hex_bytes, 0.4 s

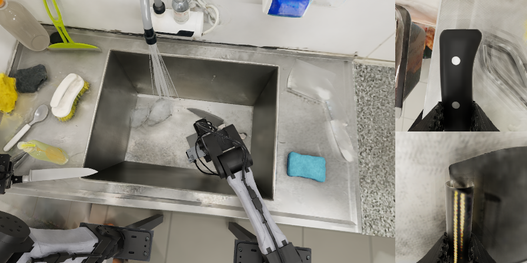R 48 1139 201, 2 100 -1, -38 1 92, 17. L -537 725 50, -23 97 -10, -8 8 99, 23. Camera 1153, 0 97 25, 100 0 0

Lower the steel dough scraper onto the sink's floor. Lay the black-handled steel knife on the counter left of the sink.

800800800800800800FFF7C77F386081A7DE809FFF
